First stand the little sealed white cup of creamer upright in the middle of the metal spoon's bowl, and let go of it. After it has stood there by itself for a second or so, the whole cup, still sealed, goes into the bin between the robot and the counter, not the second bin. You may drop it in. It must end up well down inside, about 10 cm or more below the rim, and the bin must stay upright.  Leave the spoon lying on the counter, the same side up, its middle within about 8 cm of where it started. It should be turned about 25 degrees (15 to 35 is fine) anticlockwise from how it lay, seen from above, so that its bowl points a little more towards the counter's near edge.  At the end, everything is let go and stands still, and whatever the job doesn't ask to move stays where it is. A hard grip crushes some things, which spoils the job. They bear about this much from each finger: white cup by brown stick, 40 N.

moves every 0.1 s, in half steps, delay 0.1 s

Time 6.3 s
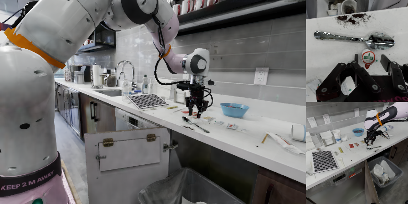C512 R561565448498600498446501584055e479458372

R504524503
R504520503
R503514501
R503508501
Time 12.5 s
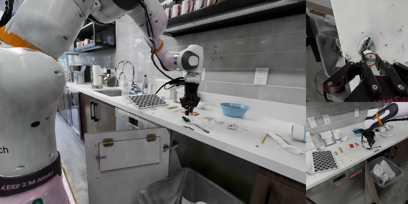C512 R552561446498600499585502552025e468451374

R495490498500508496500
R493490499500506496500
R493492499
R496496497
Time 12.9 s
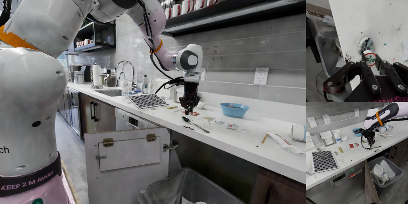C512 R552560446499600500587501549025e467450374

R500500496
R503502496
R504502498
hold
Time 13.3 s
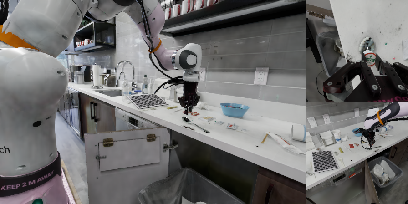C512 R551559446500600500588500548025e466449373

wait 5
R503512501
R502520499
R502526499
R502530499
R503530501
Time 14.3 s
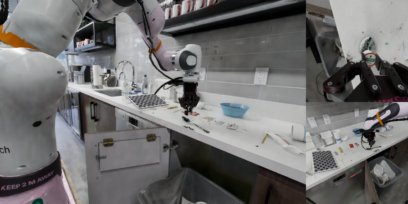C512 R551560446500600500588500548025e466450373

R501530502
R501524502
R501522502
R499520503
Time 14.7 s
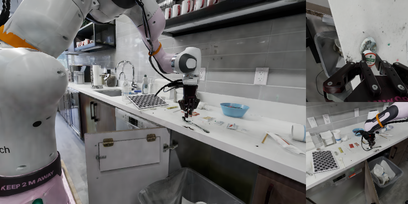C512 R552564445501600499588500548025e466451374

R500516504
R500514504
R500510504
R502508504
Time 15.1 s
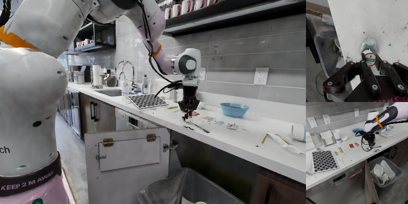C512 R551565445501600499588500548025e467451374

R502508504
R502508504
R501506502
R501504502
hold
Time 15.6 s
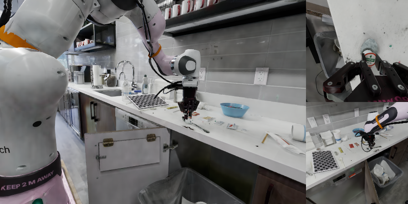C512 R551566445501600499587500549025e467451375

hold
hold
hold
hold
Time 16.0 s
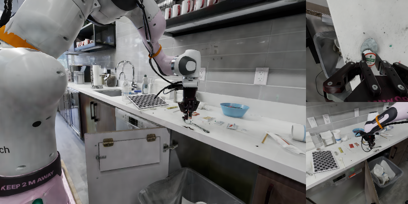C512 R551566445500600499587500548025e467452375

hold
hold
R501498502501500502535
R500498500501500502535
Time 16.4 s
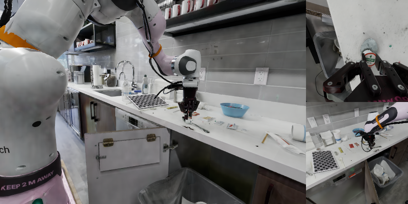C512 R552566446500600500587500549026e467452375

R500500500500500500532
R499500498500500500523
R497500499498500501514
R497500499498500501505
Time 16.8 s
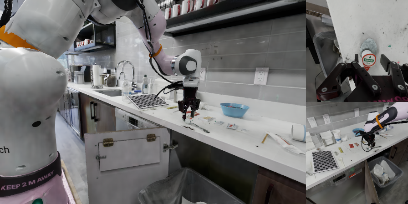C512 R552566446500600500587500549057e467452375

hold
hold
hold
hold
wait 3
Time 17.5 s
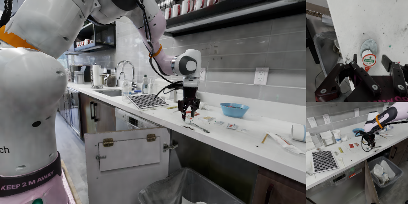C512 R552566446500600500587500549059e467452375

hold
hold
hold
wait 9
R502500499500500500465
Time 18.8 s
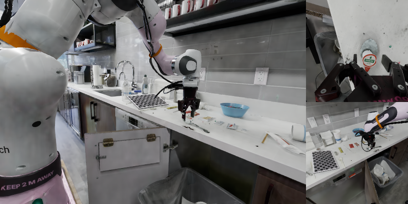C512 R551566446500600500587500549059e467452375

R502500499500500500465
R502500499500500500468
R502500499500500500478
R502500499500500500487
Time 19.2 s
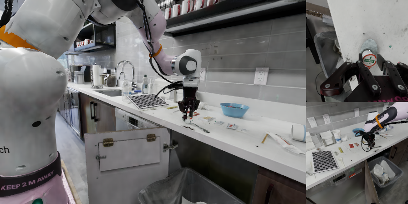C512 R551566446500600500587500549033e467452375

hold
hold
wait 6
R499478498
R498454496
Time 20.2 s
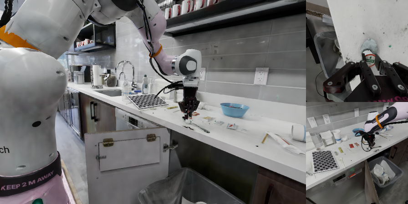C512 R552566446500600500587500549025e467451374

R486434467
R470420439
R456438415
R441462400
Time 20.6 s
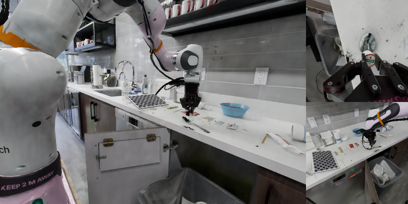C512 R553560444500600499587500549025e466450373

R432486393
R441496417
R443502421505496497500
R445502420507496496500
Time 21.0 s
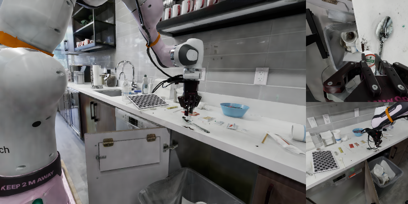C512 R547557429498600497588503547025e461441364

R445502416507496496500
R444500409507496496500
R447498415507496496500
R451496424507496496500
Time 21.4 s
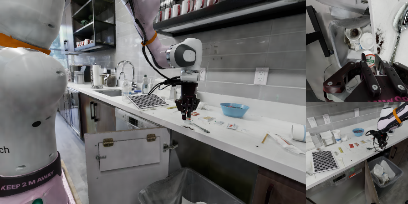C512 R542558418498600497588504547025e458437358

R458496443509496496500
R464494453508496494500
R470494461508496494500
R472494467506496495500
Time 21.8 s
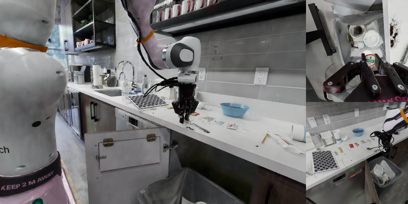C512 R538559409498600497588503547025e454433352

R477494471507496496500
R480494474507496496500
R483494475507496496500
R484494477506496495500
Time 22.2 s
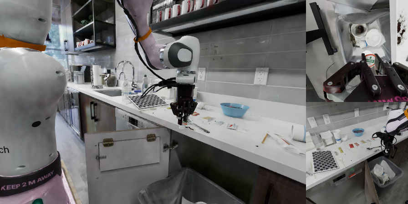C512 R535559406498600497588504547025e453432349

R484494477506496495500
R485494483508496494500
R488494488508496494500
R490492494508496494500
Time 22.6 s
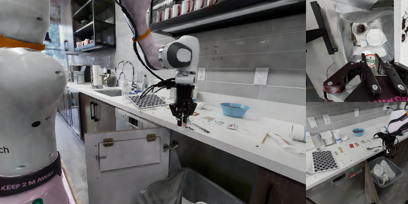C512 R534560403498600497588504547025e452431347

R491492495506496495500
R494492496506496495500
R494492496507496496500
R494492496505498497500
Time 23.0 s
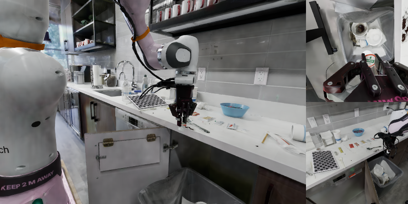C512 R534560402499600498588502548025e451431346

R494494496
R496496500
hold
hold
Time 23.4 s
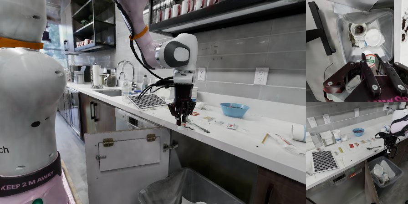C512 R533558402500600500587500548025e450430344

R502502504
R502504504
R502504504
R502502504
R503502501
R503502501
R503502501
R503502501
R503502501
R504502503500500500519
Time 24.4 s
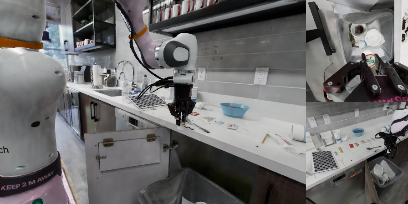C512 R533558402500600500587500549024e449430344

R504502503500500500519
R504500503500500500516
R504500503500500500507
hold
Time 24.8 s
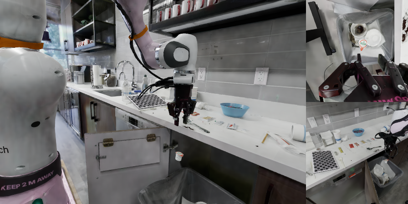C512 R533559402500600500587500549043e450430344

hold
hold
hold
hold
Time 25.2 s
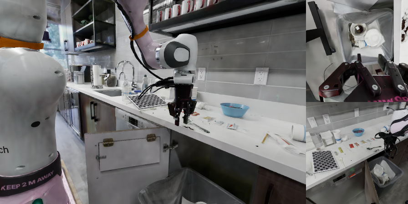C512 R533559402500600500587500549043e450430344

hold
hold
R516498523
R535498548
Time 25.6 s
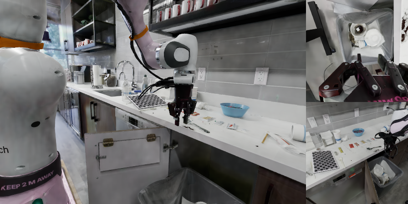C512 R533559402500600500587500549043e450430344

R534498546
R541502556
R545504560
R546502562
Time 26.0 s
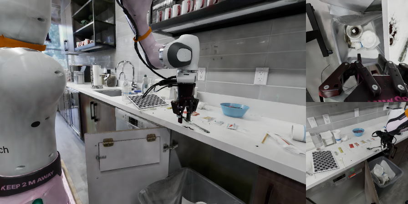C512 R539558409502600501588498548043e453432349

R554500569
R558500572
R551500562
R547502559
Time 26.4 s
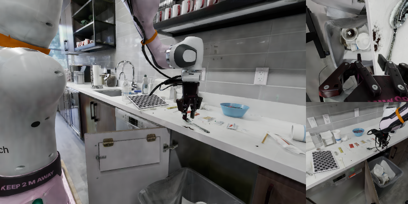C512 R545557418502600501588498548043e457436356

R544502552
R539500548
R529500537
R524500531
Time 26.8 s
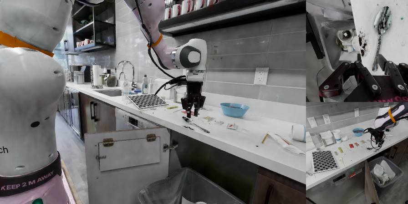C512 R552558427502600501588498548043e462441363

R519500524
R515498522
R513498518
R511498517
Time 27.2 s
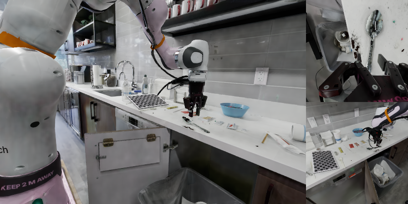C512 R556558431501600501587498548043e465444366

R510498515
R508498516
R506498513
R502498508
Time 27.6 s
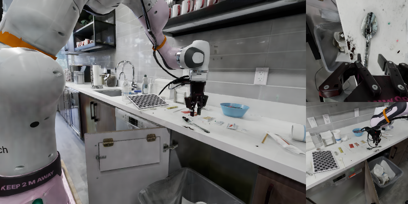C512 R558558434501600501587498549043e466446368

hold
R497498499
R495498498
R495498498
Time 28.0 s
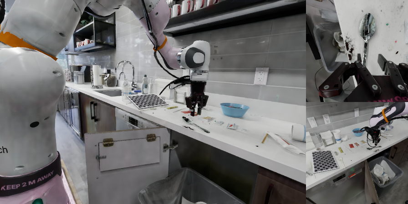C512 R558558435501600500587499549043e467447369

hold
hold
hold
hold
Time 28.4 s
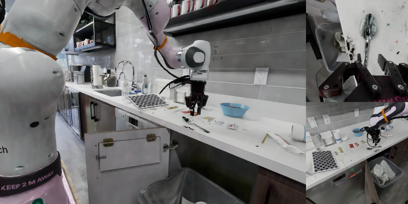C512 R558557434500600500587500549043e467447369

hold
R502520499
R504538498
R504546498
R506548499501502497500
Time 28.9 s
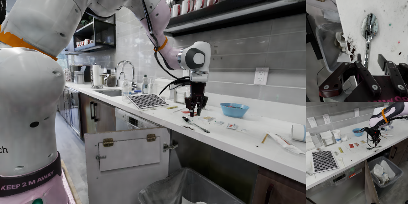C512 R557560434499600499587502549043e468448369

R510542502
R509534505504502496500
R508528503504502496500
R506520504504500496500
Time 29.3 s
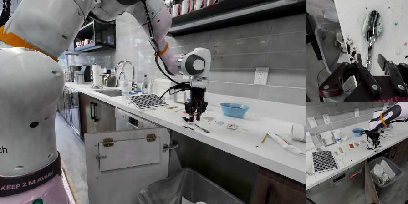C512 R557566434498600498588503548043e469450371

R505518502
R505518502
R505520502
R505520502
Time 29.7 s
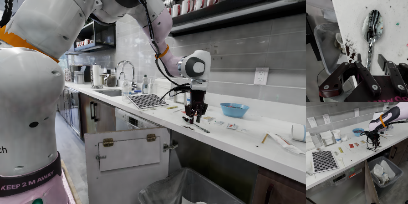C512 R558568434498600499588503548043e470451372

R505514502
R504510503
R504504503
R504502503502500495500
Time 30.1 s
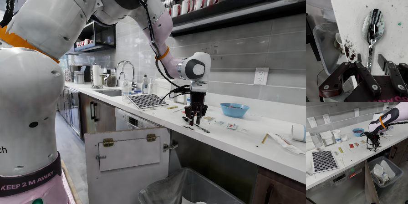C512 R558570434498600499588503548043e471452372

R504502500502500495500
R504502500502500495500
hold
hold
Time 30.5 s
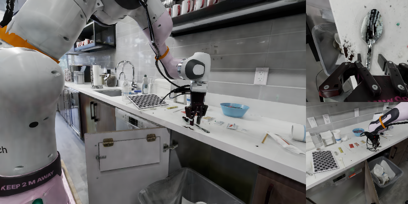C512 R558570434498600499588502548043e471452372

hold
R496498497
R497496499
R497494499
